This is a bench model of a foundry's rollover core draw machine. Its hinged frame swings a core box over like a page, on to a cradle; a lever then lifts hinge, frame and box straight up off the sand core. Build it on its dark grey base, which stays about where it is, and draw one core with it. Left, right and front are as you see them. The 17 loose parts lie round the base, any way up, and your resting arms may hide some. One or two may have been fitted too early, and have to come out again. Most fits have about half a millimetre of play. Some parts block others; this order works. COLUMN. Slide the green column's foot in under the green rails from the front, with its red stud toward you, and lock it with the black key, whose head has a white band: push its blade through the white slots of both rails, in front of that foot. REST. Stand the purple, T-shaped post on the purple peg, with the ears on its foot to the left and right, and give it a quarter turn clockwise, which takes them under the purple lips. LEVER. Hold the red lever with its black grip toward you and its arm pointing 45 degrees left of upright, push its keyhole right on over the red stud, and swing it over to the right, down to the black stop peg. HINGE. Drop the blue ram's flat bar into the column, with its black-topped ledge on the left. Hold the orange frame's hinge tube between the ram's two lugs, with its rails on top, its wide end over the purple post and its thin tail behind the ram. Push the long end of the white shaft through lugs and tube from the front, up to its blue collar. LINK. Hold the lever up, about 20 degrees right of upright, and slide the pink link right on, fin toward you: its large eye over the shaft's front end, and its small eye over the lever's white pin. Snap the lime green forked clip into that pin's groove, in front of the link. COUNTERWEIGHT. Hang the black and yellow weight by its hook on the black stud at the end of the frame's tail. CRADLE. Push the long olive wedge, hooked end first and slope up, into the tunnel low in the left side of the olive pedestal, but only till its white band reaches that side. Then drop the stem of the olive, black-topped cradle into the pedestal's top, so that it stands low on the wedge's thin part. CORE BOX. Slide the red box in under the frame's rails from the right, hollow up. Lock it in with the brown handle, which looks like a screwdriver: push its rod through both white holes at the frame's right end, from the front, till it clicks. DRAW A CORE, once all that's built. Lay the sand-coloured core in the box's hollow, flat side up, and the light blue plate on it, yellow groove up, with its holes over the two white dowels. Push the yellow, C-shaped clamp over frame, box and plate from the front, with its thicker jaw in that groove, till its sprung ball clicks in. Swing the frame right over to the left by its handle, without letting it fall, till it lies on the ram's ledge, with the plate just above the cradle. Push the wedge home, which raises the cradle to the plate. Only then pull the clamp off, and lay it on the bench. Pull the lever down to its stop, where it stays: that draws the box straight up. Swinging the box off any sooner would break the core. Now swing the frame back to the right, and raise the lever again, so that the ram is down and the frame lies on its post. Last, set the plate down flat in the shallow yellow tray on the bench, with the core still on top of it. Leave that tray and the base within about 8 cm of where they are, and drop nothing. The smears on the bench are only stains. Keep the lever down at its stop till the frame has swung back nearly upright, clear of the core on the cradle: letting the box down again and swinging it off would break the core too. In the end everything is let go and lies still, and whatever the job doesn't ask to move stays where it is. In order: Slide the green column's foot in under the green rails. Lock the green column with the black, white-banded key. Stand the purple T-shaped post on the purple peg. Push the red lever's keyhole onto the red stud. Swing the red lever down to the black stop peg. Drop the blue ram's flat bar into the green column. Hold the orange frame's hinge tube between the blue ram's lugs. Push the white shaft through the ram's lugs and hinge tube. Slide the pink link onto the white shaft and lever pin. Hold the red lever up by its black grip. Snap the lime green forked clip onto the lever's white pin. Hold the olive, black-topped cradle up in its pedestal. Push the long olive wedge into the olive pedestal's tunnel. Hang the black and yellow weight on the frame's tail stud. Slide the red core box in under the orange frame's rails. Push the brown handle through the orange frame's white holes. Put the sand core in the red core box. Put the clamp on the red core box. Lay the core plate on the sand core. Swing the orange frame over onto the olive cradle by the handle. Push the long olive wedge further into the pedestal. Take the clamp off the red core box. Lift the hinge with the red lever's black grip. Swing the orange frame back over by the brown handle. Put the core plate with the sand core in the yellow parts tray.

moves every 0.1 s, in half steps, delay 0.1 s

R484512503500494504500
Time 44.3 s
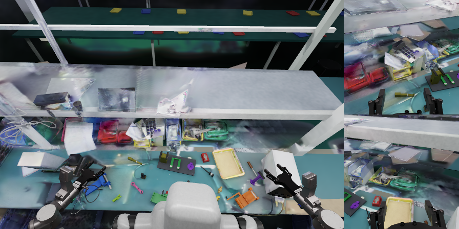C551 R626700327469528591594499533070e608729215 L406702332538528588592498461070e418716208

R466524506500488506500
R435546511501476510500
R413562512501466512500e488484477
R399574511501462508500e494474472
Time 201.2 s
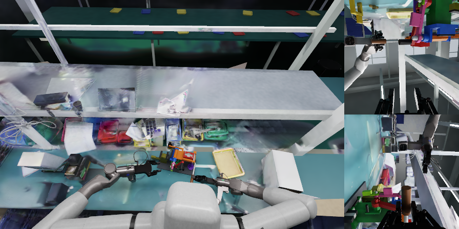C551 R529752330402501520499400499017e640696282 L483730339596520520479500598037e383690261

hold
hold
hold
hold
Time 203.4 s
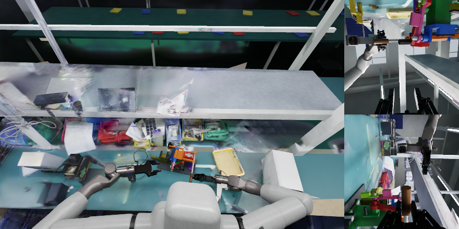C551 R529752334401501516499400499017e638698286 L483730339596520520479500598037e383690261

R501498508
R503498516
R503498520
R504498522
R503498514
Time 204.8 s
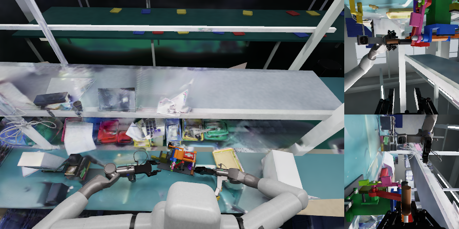C551 R532752346401501516499400499017e636698292 L483730339596520520479500598037e383690261

R503498512
R503498514
R501500508
hold
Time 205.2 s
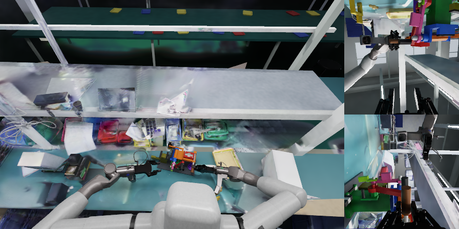C551 R532752348401501516499400499017e636698293 L483730339596520520479500598037e383690261

hold
hold
R500498502500500500514
R500498502500500500509
R500500500500500500507
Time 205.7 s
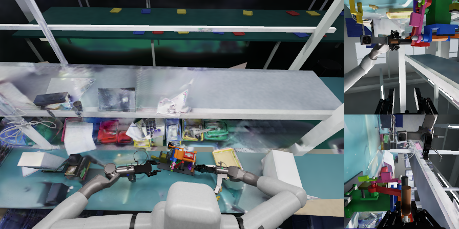C551 R532752348401500516499400499025e635698293 L483730339596520520479500598037e383690261

hold
hold
hold
R497500486
R494500472
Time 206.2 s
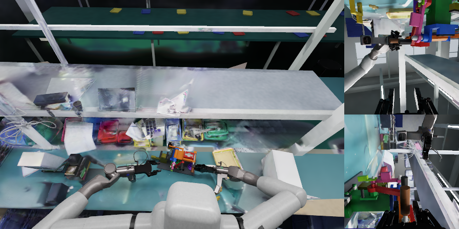C551 R532752347401500516499400498025e636698292 L483730339596520520479500598037e383690261

R491502455498498500500
R490504445
R493504450
R493502458
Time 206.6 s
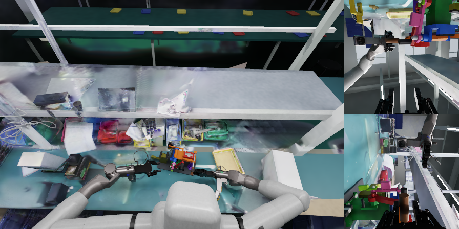C551 R530752338401500515500400499025e637698289 L483730339596520520479500598037e383690261

R496502476500498500475
R499502490500498500476
R502502498500500500484
R500500498500500500484
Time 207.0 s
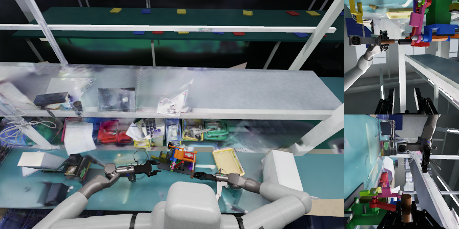C551 R530752336401500515499400499017e638698288 L483730339596520520479500598037e383690261

R500500498500500500484
R504500506
R507500514
R510500521500498500490
R508498524500496500490
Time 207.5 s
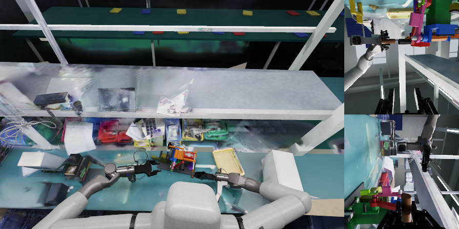C551 R531752337401500514500400499017e638698288 L483730339596520520479500598037e383690261

R508498526
R510498525502498500490
R510496525
R510498525502498498490
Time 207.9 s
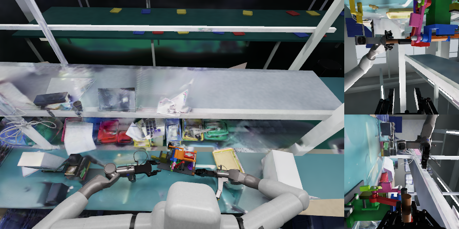C551 R532752342401500512500400499017e637698291 L483730339596520520479500598037e383690261

R505498516
R503496510e500506496
R498498496e501508492
R495500486498500502490
